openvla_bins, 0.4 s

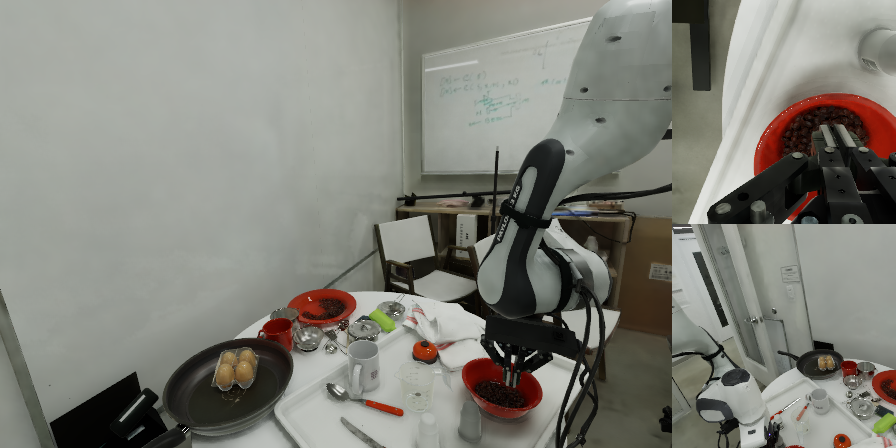R 356 314 658, 5 96 27, -90 -8 44, 6. Camera 606, -6 -97 -24

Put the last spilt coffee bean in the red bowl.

132 144 153 127 129 128 0
